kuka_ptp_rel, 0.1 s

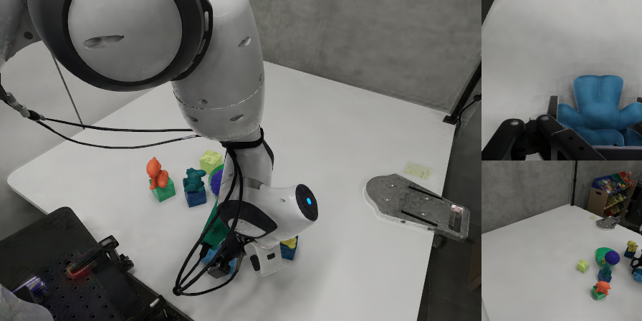R joints -21 47 3 -123 34 139 13, 394 -48 18, -26 51 -82, 89 45 0, 72. Camera 146 -377 718, 53 51 -68, 69 -72 1

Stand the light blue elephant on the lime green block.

PTP_REL {A1 1.90, A2 -3.75, A3 -0.55, A4 -2.89, A5 -0.45, A6 1.48, A7 2.26}
GRIP(31.5)
